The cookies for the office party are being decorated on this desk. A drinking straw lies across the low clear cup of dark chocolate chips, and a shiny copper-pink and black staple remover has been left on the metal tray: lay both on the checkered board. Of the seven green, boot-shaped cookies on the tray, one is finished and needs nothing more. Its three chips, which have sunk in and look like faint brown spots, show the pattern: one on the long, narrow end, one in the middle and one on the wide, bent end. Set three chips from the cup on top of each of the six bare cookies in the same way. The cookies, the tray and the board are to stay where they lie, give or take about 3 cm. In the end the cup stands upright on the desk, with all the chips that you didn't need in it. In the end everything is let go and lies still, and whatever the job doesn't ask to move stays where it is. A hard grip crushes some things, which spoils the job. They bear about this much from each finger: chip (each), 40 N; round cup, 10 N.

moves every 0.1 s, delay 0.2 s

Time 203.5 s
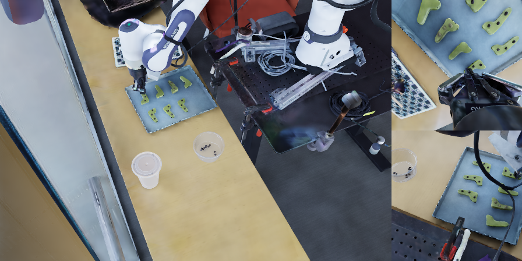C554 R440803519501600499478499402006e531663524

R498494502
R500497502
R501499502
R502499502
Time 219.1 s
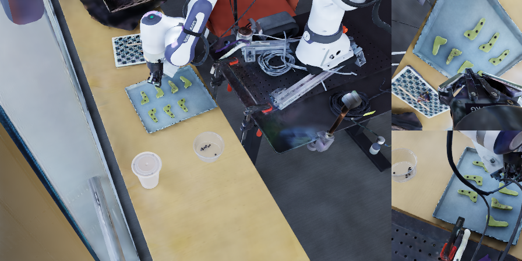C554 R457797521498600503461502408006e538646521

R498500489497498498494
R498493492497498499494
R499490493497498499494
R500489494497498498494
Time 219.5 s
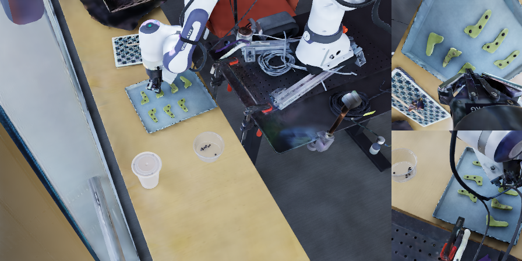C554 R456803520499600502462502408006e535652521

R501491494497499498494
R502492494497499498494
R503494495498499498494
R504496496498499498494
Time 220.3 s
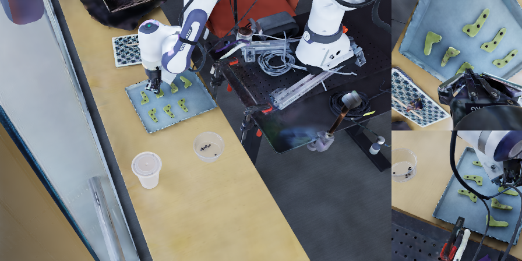C554 R456803519499600501461501408006e535653521

R502496497
R502497497
R502498497
R502499498
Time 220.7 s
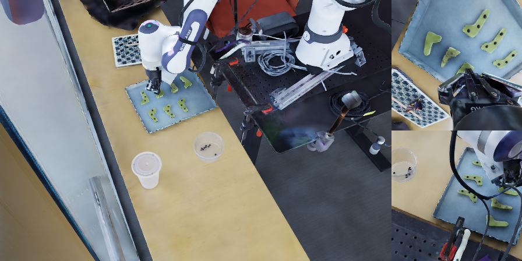C554 R456803519499600501462500408006e535653521

R502499498
R502499498
R501498498
R501497498
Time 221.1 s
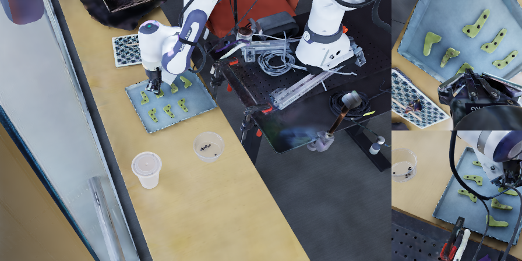C554 R456803519499600501462500408006e535653521

R501497498
R501497498
R501497498
R501497499
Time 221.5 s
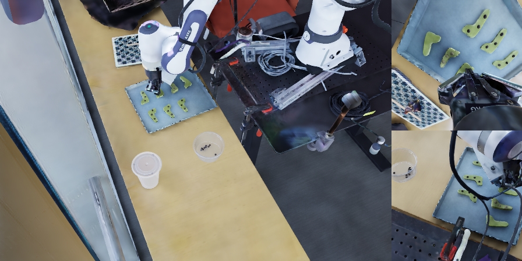C554 R456804518499600500462500407006e535653521

R501497500
R502498500
R502498500
R501498500
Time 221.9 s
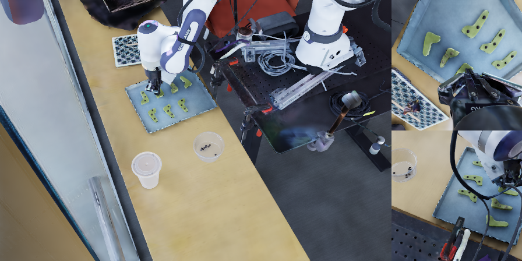C554 R456803518500600500462500407006e535653521

R501498500
R501498500
R501498500
R501498500
R501498500
R501498500500500500514
R502499500500500500513
R502499500500500500512
R502499500
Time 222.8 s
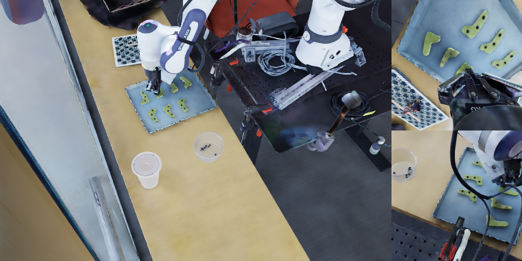C554 R456803518500600500462500407016e535653521

R503493501
R504486501
R505476500
R505469499
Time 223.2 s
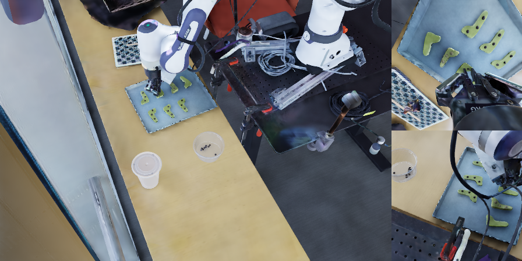C554 R456802518500600500462499407019e535652521

R516460485501499500490
R526454471501499500490
R542462451501499500494
R553472437
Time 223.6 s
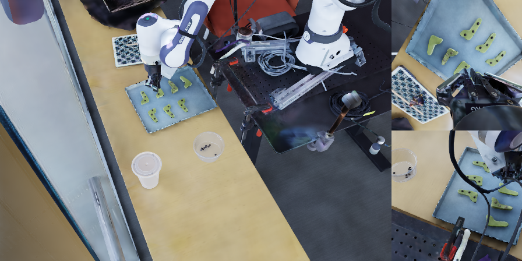C554 R457793515500600499463499407008e539645520

R559484431
R559493430502502501500
R556497432502503502500
R553499433501503503500
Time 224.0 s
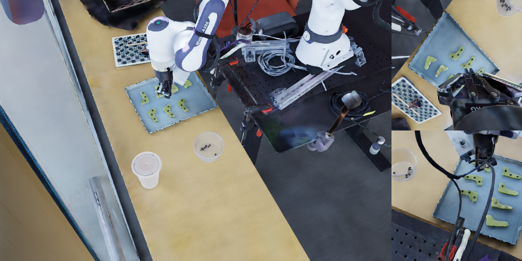C554 R473786494503600499465500406010e547635512

R550498434501503504500
R548498433501503504500
R547497433500504504500
R546497432500504504500
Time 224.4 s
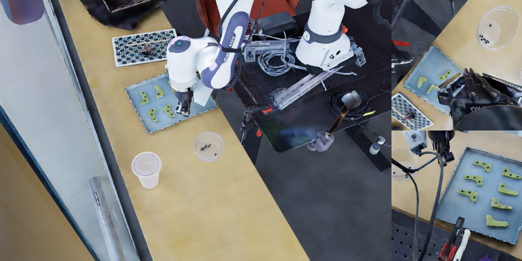C554 R491786473504600500466501406010e555632501

R539499441500503504500
R532501449500503504500
R519506465499503504500
R508510478499503504500
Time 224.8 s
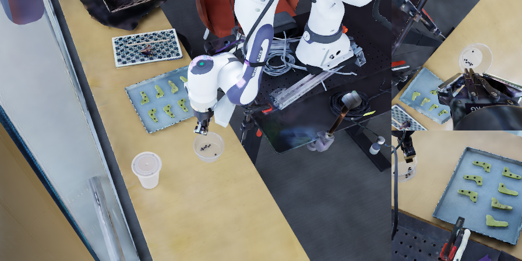C554 R507786453504600501466502406010e562630493

R499512489499503504500
R493514495499504504500
R492514496499503504500
R491513495499503504500
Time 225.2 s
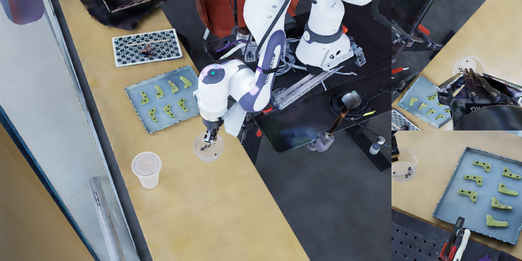C554 R511787448503600501465502406010e565631489

R491511495499503504500
R491509494499503504500
R491508494499503503500
R491508494499503503500
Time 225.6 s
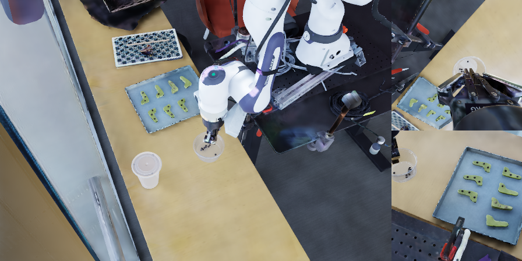C554 R511788449503600501465502406010e564632489

R491508494499503503500
R492507494500502503500
R494506495
R495504496
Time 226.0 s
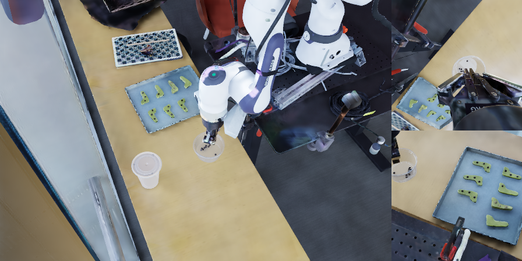C554 R510789448501600500463500407010e564632488

R497501498
R497499500
R498498502
R500498502
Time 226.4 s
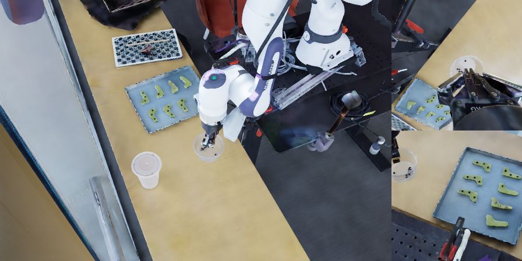C554 R509791447500600500462500407010e564634487

R501499502
R502499502
R502499502
R502499502
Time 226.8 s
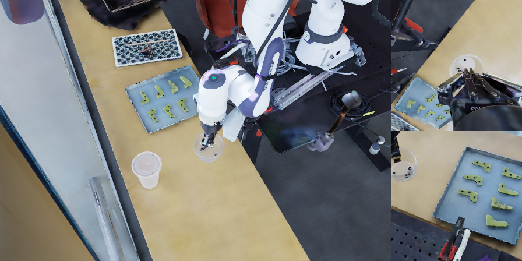C554 R509791447499600500463500407010e564634487

R502499502
R502499502
R502499502
R507506500497500492500
R512513498494500484500
R510520497494500485500
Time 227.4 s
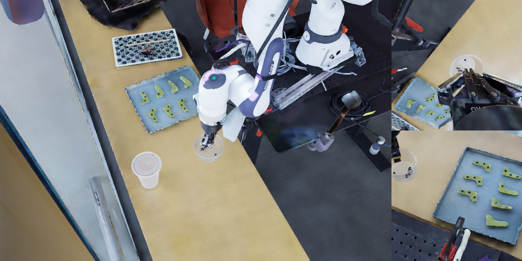C554 R509791447500600500463500407010e562635488

R502523496494500490500
R499526494496500494500
R504528490497499496500
R505524487497499497500
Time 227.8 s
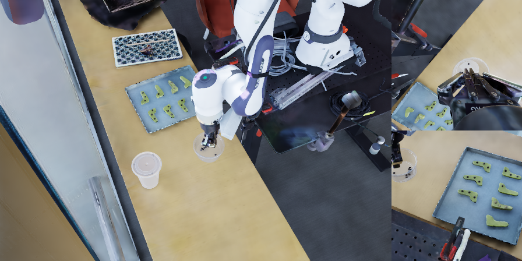C554 R511796449511599498462502408010e557637491

R503518486496499498500
R499511488496499499500
R497507490496499500500
R496504491496500500500
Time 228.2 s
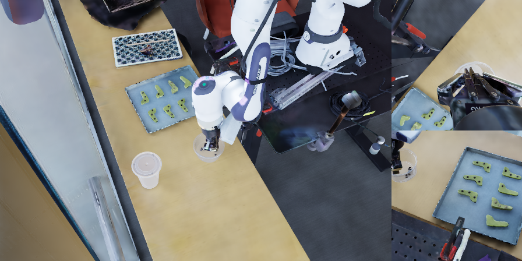C554 R514801448513599498462503407010e555641490

R496503491496500500500
R496505491496500500500
R497506491496499500500
R497507493497499500500
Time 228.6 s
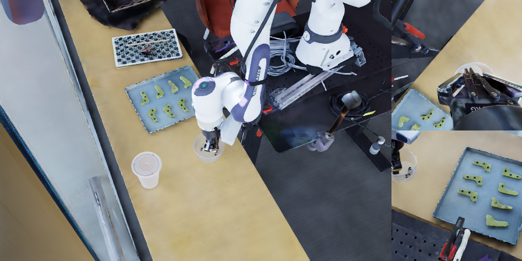C554 R514801448513599497462503407010e555642489

R497508495
R497506495
R497505495
R497504495
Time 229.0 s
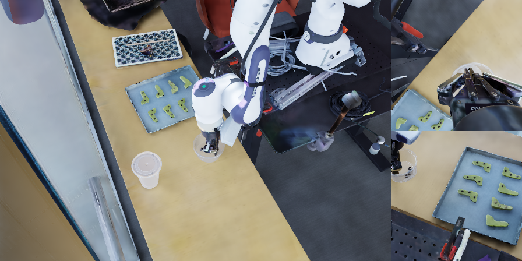C554 R513803447513599497463502407010e555643489

R497503495
R498504495
R498505496
R499506498
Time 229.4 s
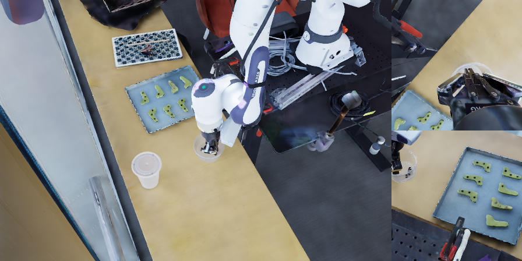C554 R513803446513599496463501407010e554643489

R499506499
R500505499
R500504499
R500502499
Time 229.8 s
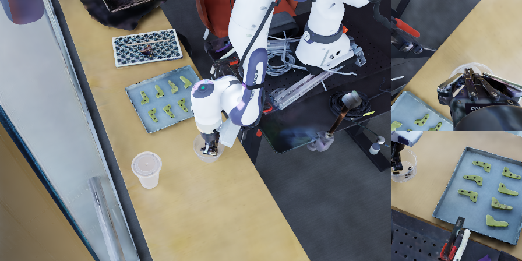C554 R513805446513599495463500407010e553645489

hold
R500502499500500500491
R500502500500500500491
R500502500500500500493
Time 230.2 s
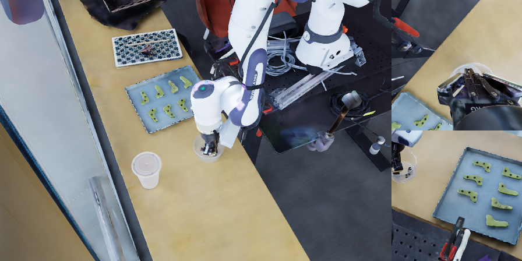C554 R513805446513599495463500407007e553645489

R501501500500500500495
R501501500500500500495
R501501500500500500495
hold
hold
hold
hold
hold
R500500500
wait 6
R500499500500500500514
R500499500500500500507
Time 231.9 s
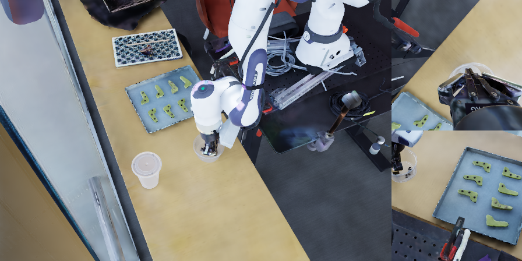C554 R513805446513599495463500407005e553645489

R501498500500500500505
R501497502
R502497501
R503497501
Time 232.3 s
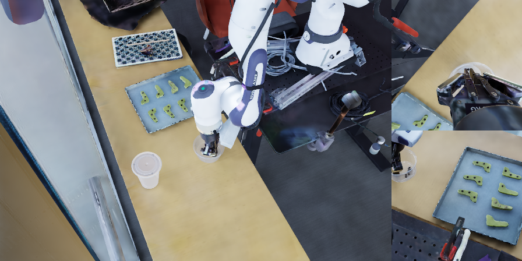C554 R513805445512599495463500407011e553645489

R503497501
R503497501
R503498501
R503499501
R503500501
R502501501
R502501501
R502501501
R502501501500501499489
R502501501500501499489
R502501501500500500492
R502501501500500500495
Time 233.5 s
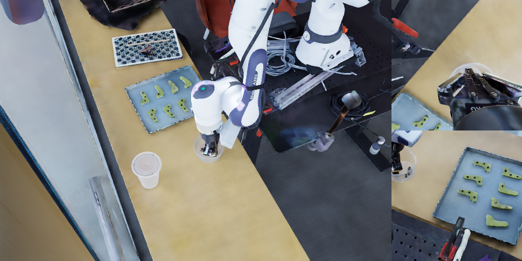C554 R513805445513599495463500407006e553645489

R502501502500500500495
R502501502500500500495
R502501502
R502501502
R502501502
R502501502
R502501502
R502500502
R502500502
R502500502
R502500502
R502500502
R502500502
R502500502
R502500502
R502500502
R502500502
R502500502
R502500502
R502500502
R502500502
R502500502
R502500502
R502493503
R502486504
R501471504
R500457505
R489438517
R480424529
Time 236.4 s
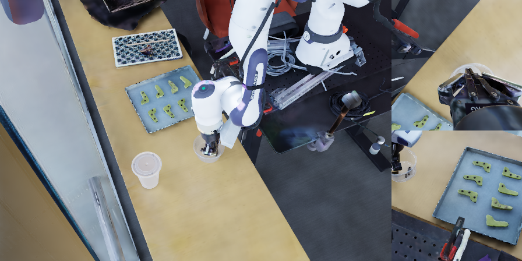C554 R513804445512599494463499407005e554643490

R465435554502498500495
R454452575502495501495
R448471588503492502495
R447485592503490503495
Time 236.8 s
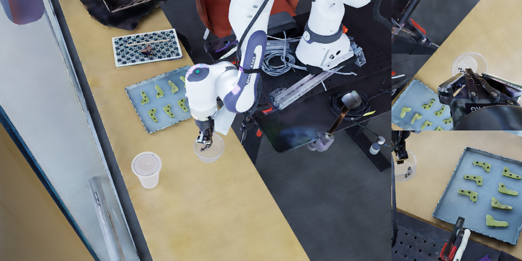C554 R504789454511599493463498407005e555635497

R446491590504488504495
R446492585503487505495
R443493581503487506495
R438494579503487507495
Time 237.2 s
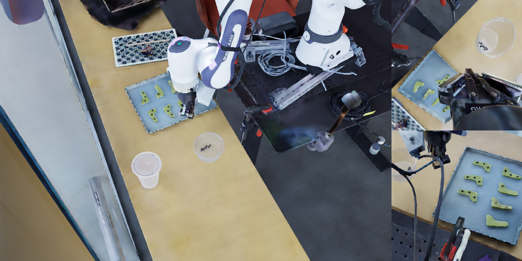C554 R488788482508600496472499404005e550632508

R434497579503488507495
R432500579503489506495
R438513570502492504495
R444525562502494503495
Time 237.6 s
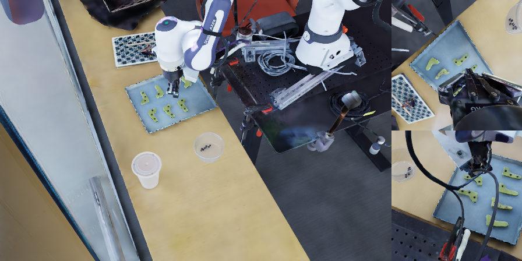C554 R472787506502600498483499401005e545635518

R460532540502496501495
R472535521502497500495
R481526506
R485516498
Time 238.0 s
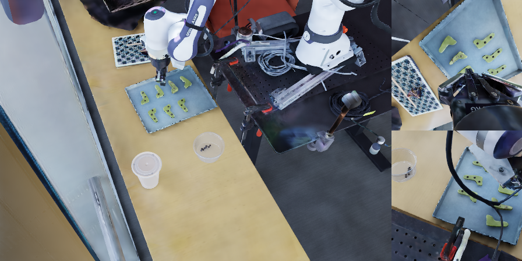C554 R461796523501600499486499401005e538643525

R486504498
R486496501
R487492503
R488492503
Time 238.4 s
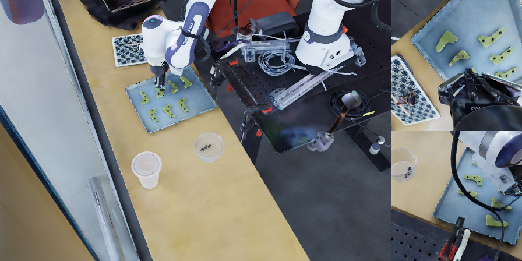C554 R461802522502600499487499401005e535649525

R491494503
R496498504
R499501504
R501503504
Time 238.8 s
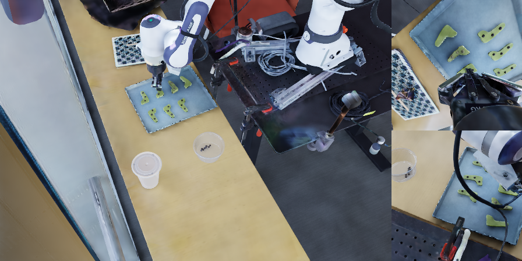C554 R457800522500600499489499401005e535650525

R501504503
R501504503
R501503503
R501502503
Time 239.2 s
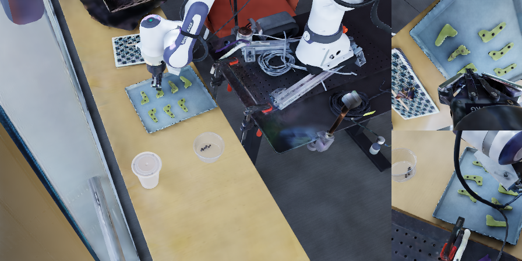C554 R457801522500600500489500401005e535650525

R500503503
R500504502
R500504502
R500505501
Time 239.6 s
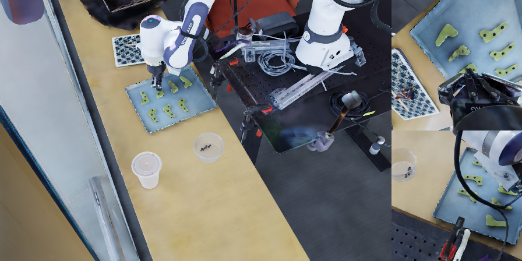C554 R457801522500600500489500401005e535651525

R500504501
R500503501
hold
hold
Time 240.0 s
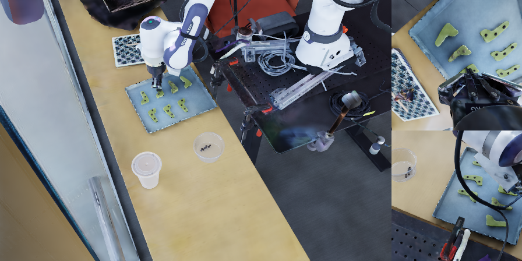C554 R458803522500600500489500401005e535651525

hold
hold
hold
hold
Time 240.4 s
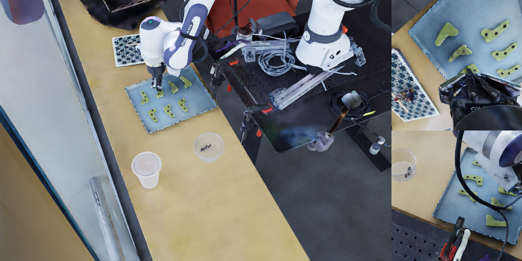C554 R457803522500600500488500401000e535652525

R502493500
R503486500
R503477499
R504468498
R513456485500494500514
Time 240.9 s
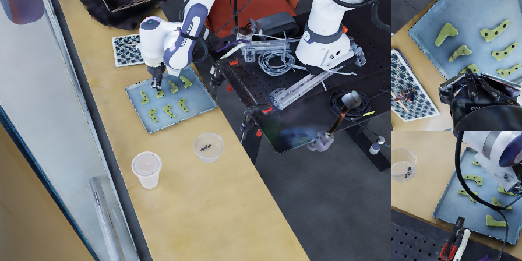C554 R457802523500600500488500401000e535650525

R525447472500488499509
R540452451500476498506
R552460435500465497500
R557472430500457497500
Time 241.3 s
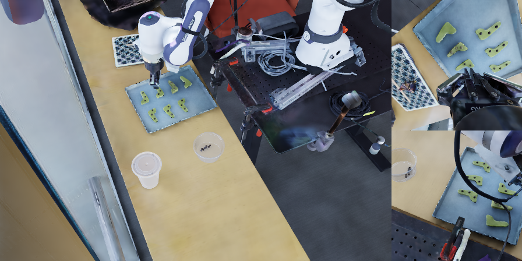C554 R457793517497600501496501400009e538645524

R557482433500453497500
R553488439500451498500
R548490444499450499500
R544490445499450500500
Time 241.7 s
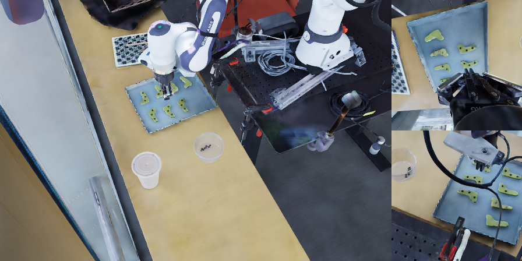C554 R470788495501600501539501408009e543637518

R542490444498449501500
R543489439498449501500
R545489435498450501500
R546489434499455501500
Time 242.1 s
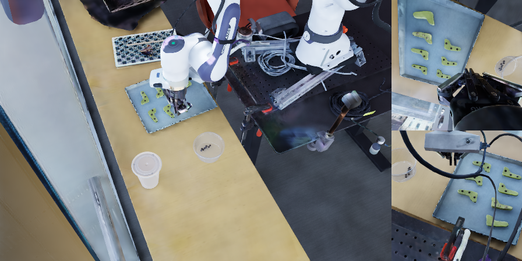C554 R481789477501600501578500438009e546636514

R546489433499461501500
R539492444499473501500
R533495455499484500500
R523500472500491500500
